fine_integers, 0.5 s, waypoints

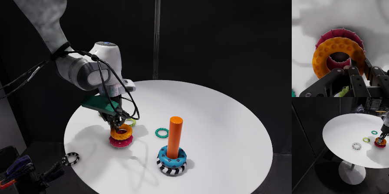R 515 47 49, 0 0 -100, -34 94 0, 18. Camera 178 -487 542, 61 63 -49, 72 -69 0
51513,4714,4927,-5482,30897,20,1755

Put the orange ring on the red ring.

51131,4515,4034,-5497,30923,30,4
